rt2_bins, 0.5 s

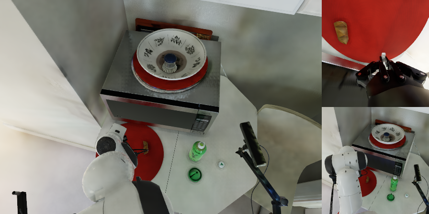R 606 180 75, 38 9 -92, -23 97 -1, 11. Camera 252 -11 1028, 49 -7 -87, -13 -99 0

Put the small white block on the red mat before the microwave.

0 127 128 100 127 127 128 255
